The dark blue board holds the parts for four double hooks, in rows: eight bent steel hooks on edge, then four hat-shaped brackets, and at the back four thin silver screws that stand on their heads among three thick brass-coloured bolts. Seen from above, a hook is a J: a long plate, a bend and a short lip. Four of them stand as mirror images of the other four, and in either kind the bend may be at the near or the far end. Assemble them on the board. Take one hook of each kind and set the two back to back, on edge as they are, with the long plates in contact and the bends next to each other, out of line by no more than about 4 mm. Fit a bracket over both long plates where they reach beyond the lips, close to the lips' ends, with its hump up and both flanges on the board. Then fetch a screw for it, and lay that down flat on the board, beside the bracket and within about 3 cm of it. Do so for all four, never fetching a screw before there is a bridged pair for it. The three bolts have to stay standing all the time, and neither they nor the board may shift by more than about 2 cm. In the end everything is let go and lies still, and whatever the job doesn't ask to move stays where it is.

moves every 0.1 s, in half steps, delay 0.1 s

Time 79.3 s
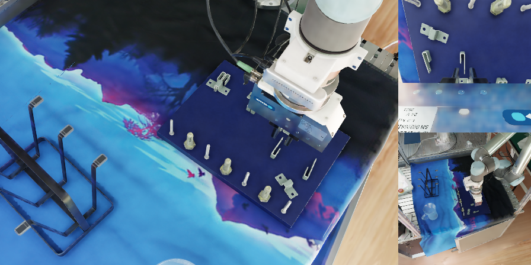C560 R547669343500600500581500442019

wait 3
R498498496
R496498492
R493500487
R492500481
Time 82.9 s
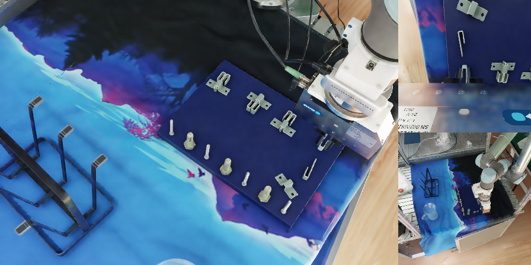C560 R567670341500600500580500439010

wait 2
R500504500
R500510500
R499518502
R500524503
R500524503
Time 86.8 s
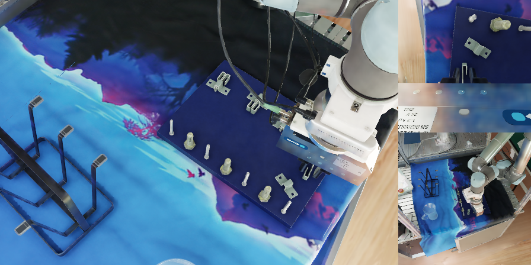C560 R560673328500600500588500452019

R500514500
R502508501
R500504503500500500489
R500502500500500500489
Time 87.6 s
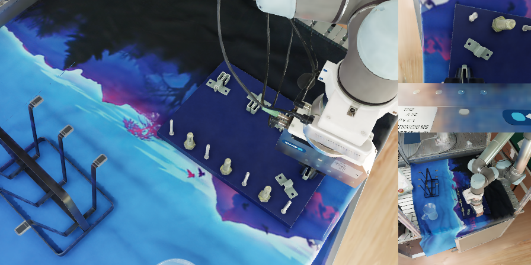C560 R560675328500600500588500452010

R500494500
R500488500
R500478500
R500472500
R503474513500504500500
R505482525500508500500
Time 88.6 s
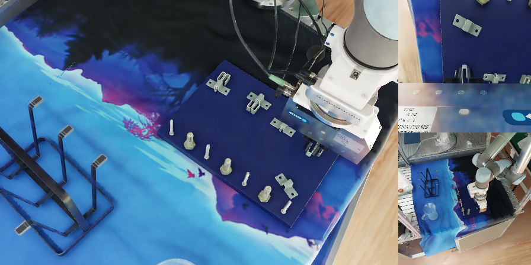C560 R562669342500600500581500441010

R505502522500506500500
R504502511
hold
hold
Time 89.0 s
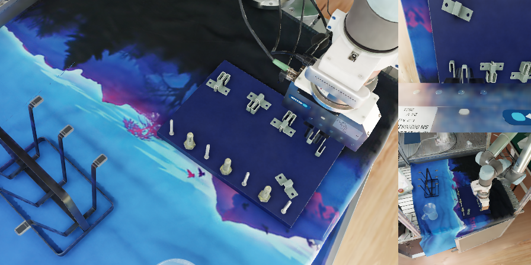C560 R563670344500600500579500439010

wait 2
R500504500
R500510500
R500518500
R500524500
R500522500
R500518500
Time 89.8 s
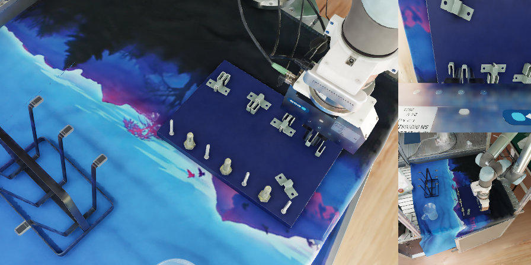C560 R563673344500600500579500439010

R500512500500500500507
R500508500500500500507
R502504501500500500505
hold
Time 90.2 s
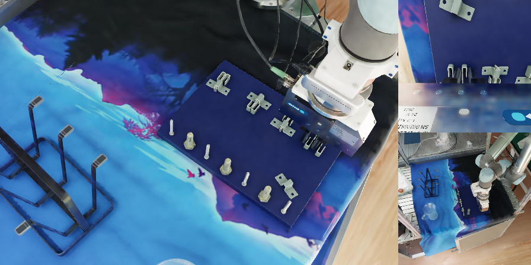C560 R563674344500600500579500439015

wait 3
R499496502
R499492502
R500484500
R500478497
R505482494500500500529
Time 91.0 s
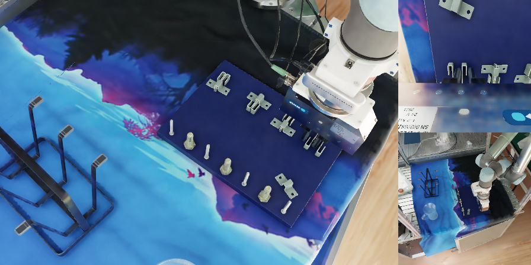C560 R563673345500600500579500439015

R510488490500500500529
R513494487500500500515
R512496489
R508498494
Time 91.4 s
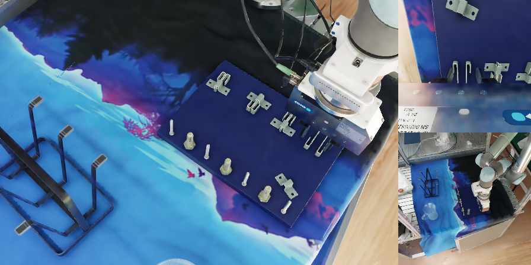C560 R565671343500600500579500439042

R504498498
R500498500
hold
R500504500
R500510497
R500518497
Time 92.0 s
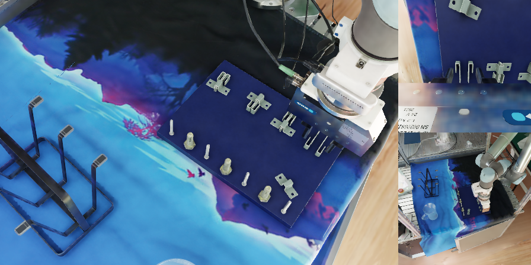C560 R565672342500600500579500439042

R500522500
R500518503
R499512502
R500504500500500500471
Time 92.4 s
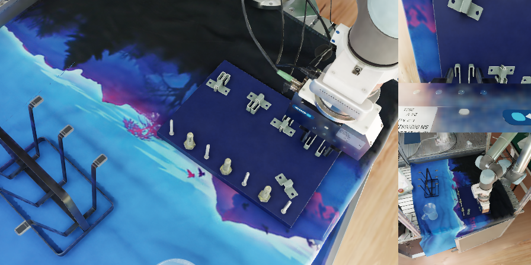C560 R565675342500600500579500439042

R500502500500500500471
R500500500500500500483
R500500500500500500494
R500500500500500500494
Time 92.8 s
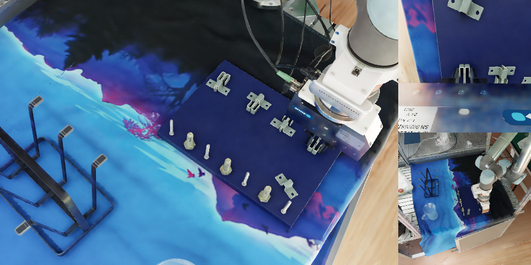C560 R565675342500600500579500439019

R500500500500500500494
R500500500500500500514
R500498500500500500510
R500498500500500500505
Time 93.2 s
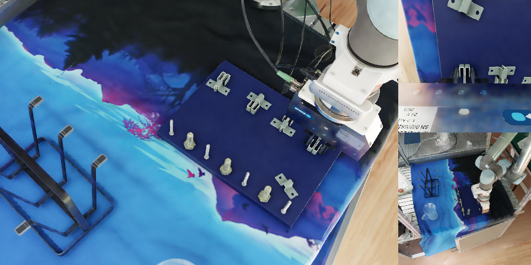C560 R565675342500600500579500439026

hold
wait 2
R500492500
R500488500
R500478500
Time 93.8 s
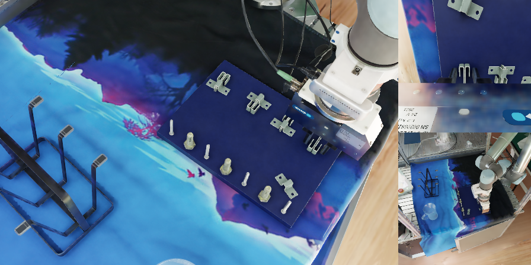C560 R565674343500600500579500439029

R500474500
R492476488500510500491
R485484477500518500491
R462494448500542500495
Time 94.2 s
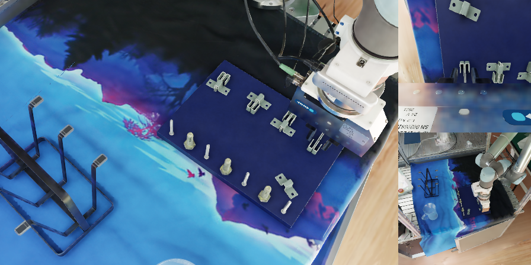C560 R564670341500600500576500435021

R447498429500560500500
R451502434500554500500
R467502455500536500500
R485502480500514500500
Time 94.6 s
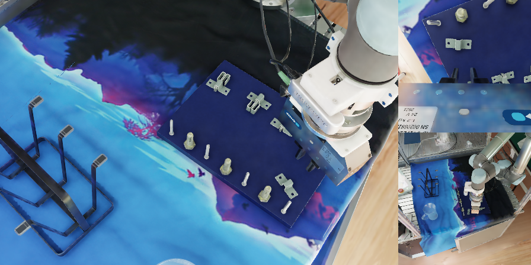C560 R556669330500600500553500415021

R492500491500508500500
hold
hold
R494500495
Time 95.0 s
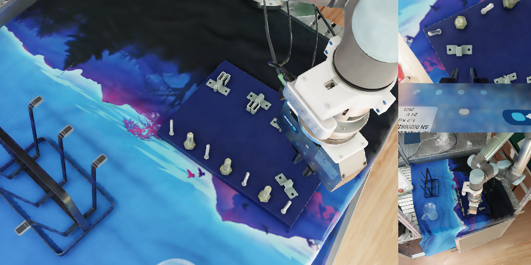C560 R556669329500600500550500414021

R490500490
R476502475
R468502466
R468506469
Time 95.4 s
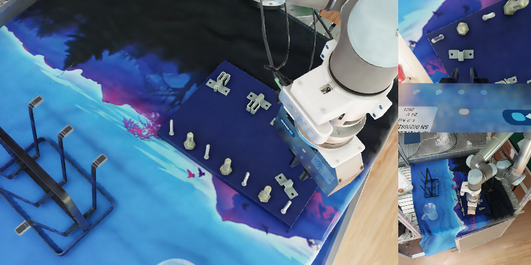C560 R552669325500600500550500413021

R480510481
R491518492
R497522495
R500522500
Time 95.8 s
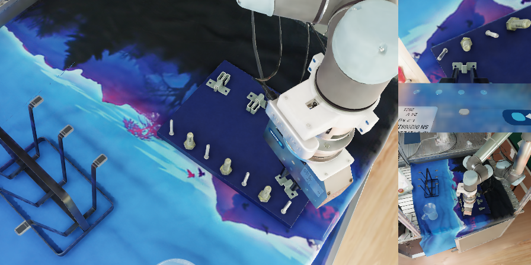C560 R549671322500600500550500413021

R499520502
R500512503
R499510502
R500506503501500498486
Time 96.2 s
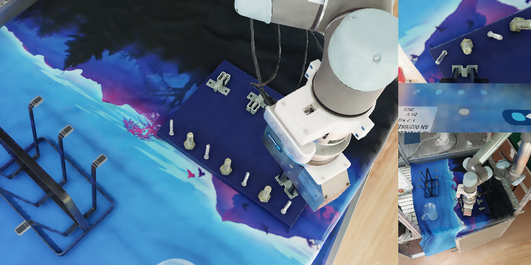C560 R549674322500600500550500413021

R500504500501500498486
R502502501500500500495
hold
hold
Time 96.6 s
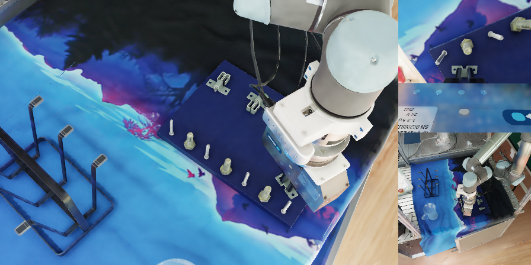C560 R550674322500600500550500413011

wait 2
R499496502
R499488502
R499478502
R498470499
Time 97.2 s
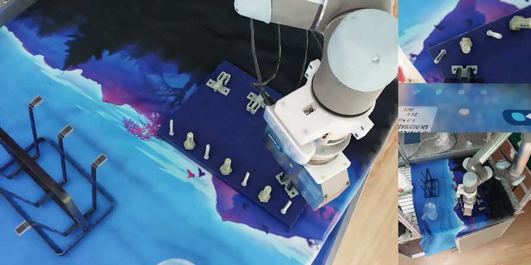C560 R550673323500600500550500414011

R505476507500496500500
R511482512500492500500
R529490534500482500500
R544494554500474500500
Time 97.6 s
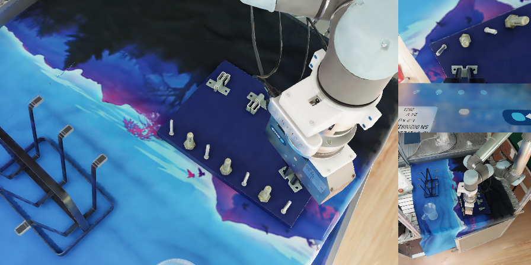C560 R552669325500600501554500416011

R559498574500466500500
R564498580499462502500
R563498577497464500500
R557498570498468499500
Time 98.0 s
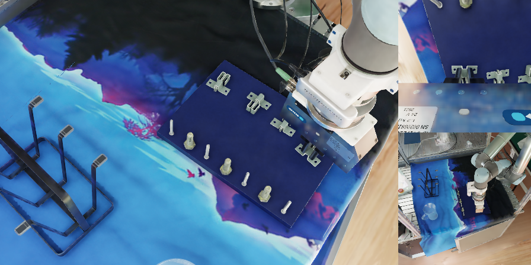C560 R561669338500600501570501428011

R537498546498478499500
R526498531500484500500
R511498512500494500500
R506500505
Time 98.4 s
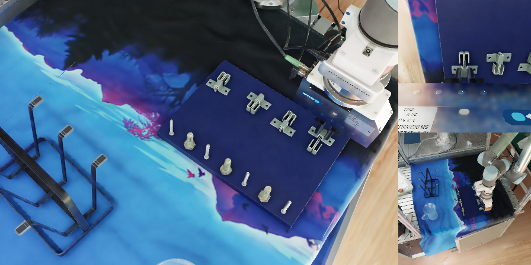C560 R568669346500600500579500439011

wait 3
R500502500
R500504500
R500508500
R500508497
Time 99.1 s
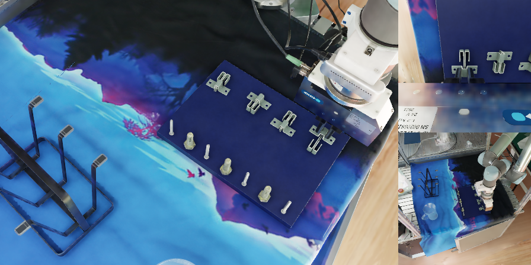C560 R568670347500600500579500439011

R500510500
R500510500
R500510500
R500510500
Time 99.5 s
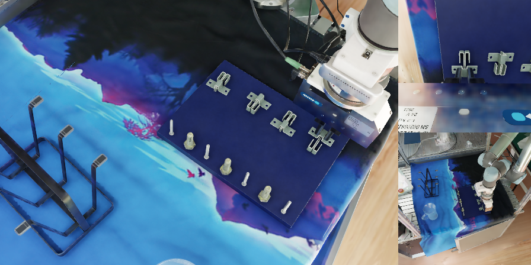C560 R568671347500600500579500439011

R500510500
R500510500
R500508500500500500510
R500506500500500500510
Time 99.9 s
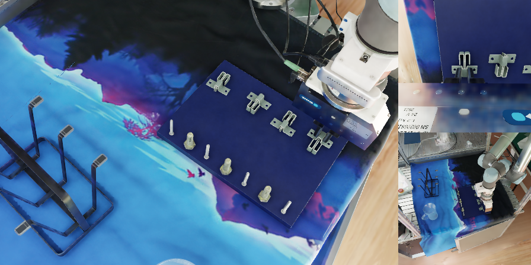C560 R568673347500600500579500439012

R500502500500500500507
hold
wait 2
R500484500
R500466500
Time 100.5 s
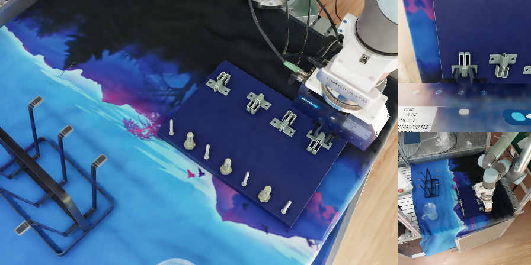C560 R568673347500600501579500439019

R500442497
R500430497
R495440491497508497500
R491456485494518495500
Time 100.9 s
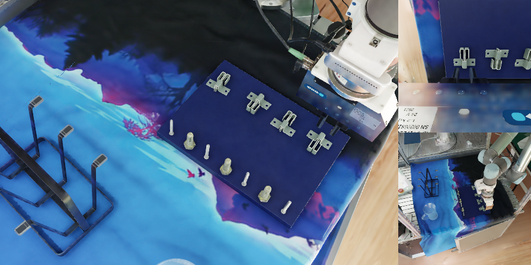C560 R568662346501600500579500438019

R478480467489546486500
R470488452485566477500
R458498435484588466500
R454498429484594459500
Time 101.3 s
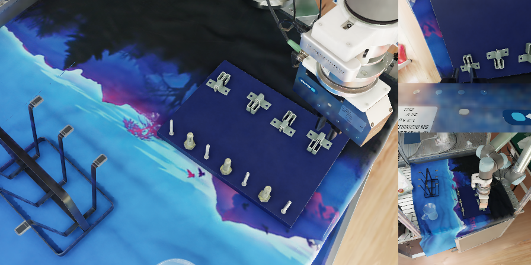C560 R564660339512599490549485414019

R453498425490600453500
R453500425495598447500
R453500425501596442500
R450500425504594438500
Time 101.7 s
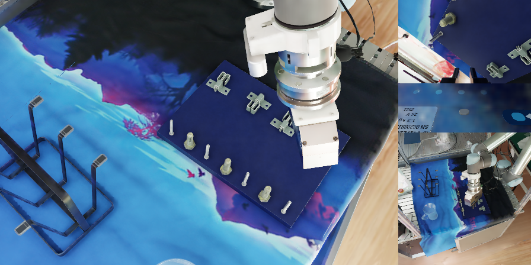C560 R555659325531590471482476405019

R455498432508582439500
R460500439510570444500
R473500457509548458500
R480498471506532474500
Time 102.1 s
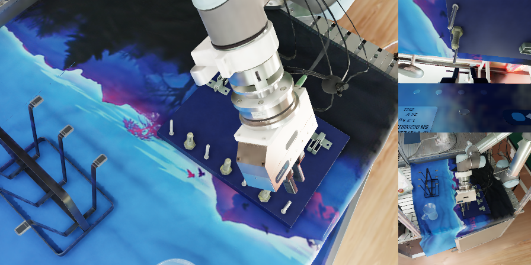C560 R548659313545579458435496424019

R492498488502512488500
R495500496501504496500
hold
hold
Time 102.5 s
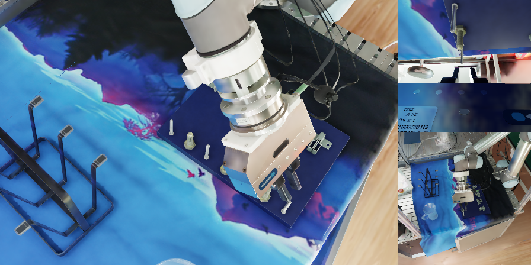C560 R547659312547577456431500427019

hold
R498498496
R498500493
R499506492
R502512491
R502524494
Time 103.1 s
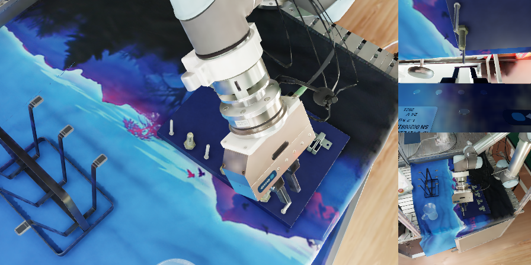C560 R546659311547577456431500428019

R501532498
R502536501
R502534501
R502526501
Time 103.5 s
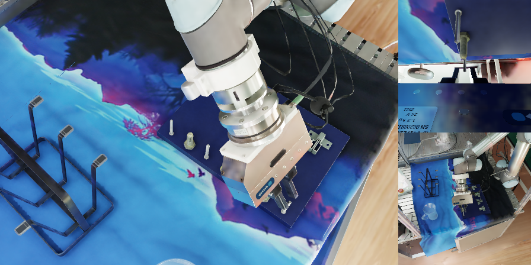C560 R546665310546577456431500428019

R502520501
R502512501
R502508501
R502504501500500500481
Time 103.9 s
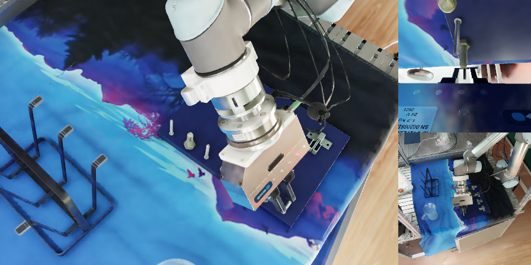C560 R547668310547577456431500428019

R502502501500500500481
R500502500500500500494
hold
hold
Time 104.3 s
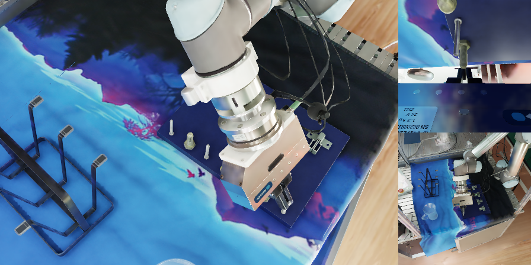C560 R547668310546577456431500428004

hold
R502490501
R502480501
R500462500
R498454499
R502460504493492505497
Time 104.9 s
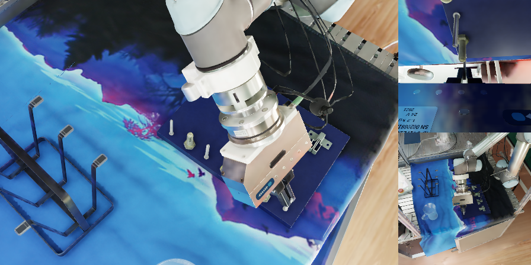C560 R547663311547577456431500428004

R505472509490482510497
R514490524475458524497
R519500536465440533497
R526510550451418545497
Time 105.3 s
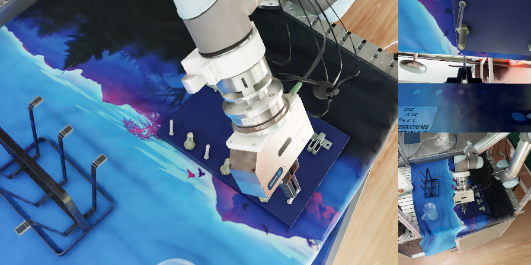C560 R549660314547577456450482415005

R528510554445410548497
R533510558441402553497
R531510557441404553497
R532512559441404553497
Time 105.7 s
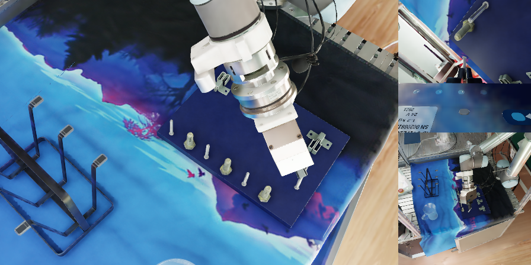C560 R555662325548577458516445418005

R530512558441404550497
R532512559441402550497
R530512558441402550497
R530512558440404552497
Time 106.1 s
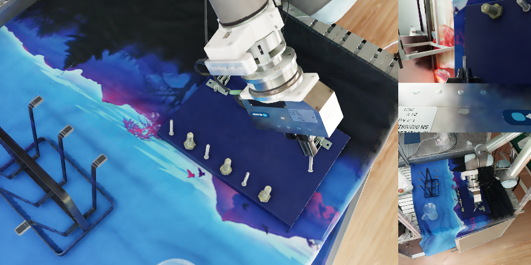C560 R560664334549577459568436463005

R530512558438404550497
R533512558440404549497
R532512559440404549497
R529510552445412545497
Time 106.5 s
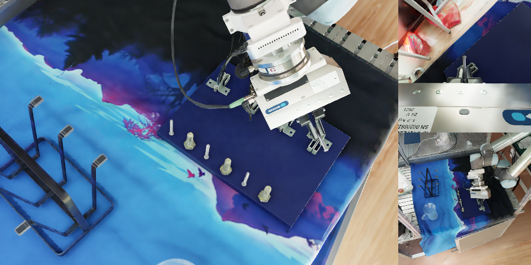C560 R567667346551577460584467543005

R523510547450422539497
R517506532466446526497
R511504522476464517497
R505502509491484508497
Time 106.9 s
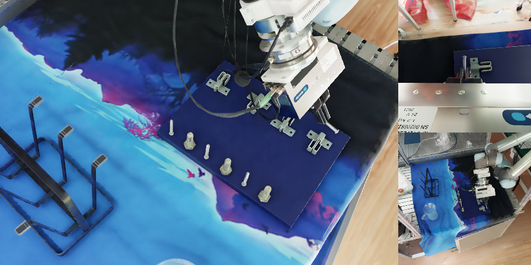C560 R570668353551577461565496576005

R502502504496494505497
hold
hold
hold
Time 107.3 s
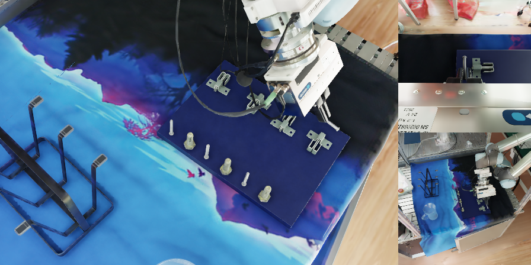C560 R570668354551577461561500579005

hold
R500504500
R500510500
R500518500
R500524500
R500522500
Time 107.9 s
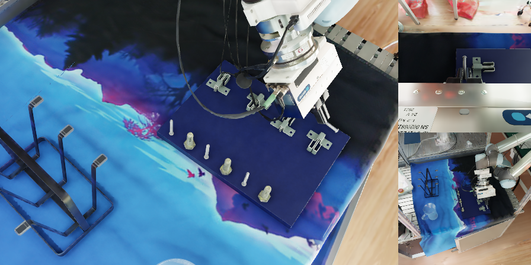C560 R570671354551577461561500579005

R500520500
R500512500500500500514
R500508500500500500507
hold
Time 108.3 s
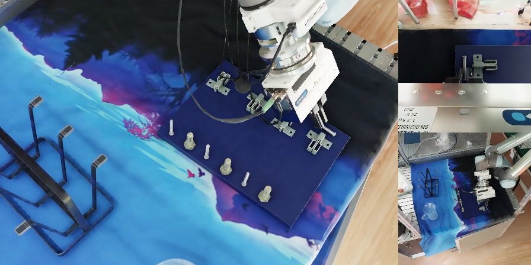C560 R570673354551577461561500579013

hold
hold
hold
R500482500
R500464500
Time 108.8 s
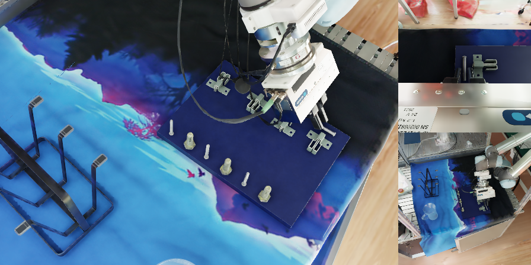C560 R570673354551577461561500579012

R500438500
R500428500
R489438491498500499508
R480456484498500499508
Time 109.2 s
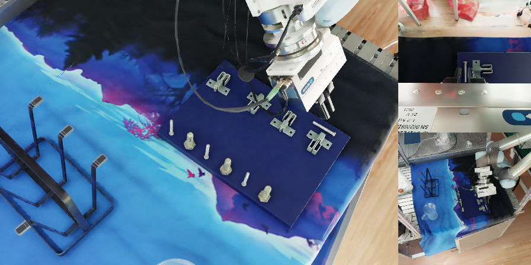C560 R570662354551577461561500579014

R452478464500504500505
R430488450
R405498433500508500500
R394500427500508500500
